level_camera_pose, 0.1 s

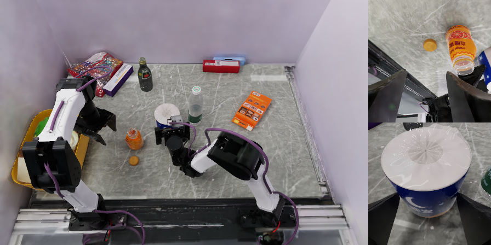R -45 901 540, -24 13 96, 97 3 24, 86. L -268 802 444, 1 100 -1, 45 0 89, 62. Camera 961, 1 85 53, 100 -2 0
R489725385476513596597503524086 L433700361501600499545500589062

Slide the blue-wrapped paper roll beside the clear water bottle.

R491727388478516596597498523086 L431702361499600499546502589061
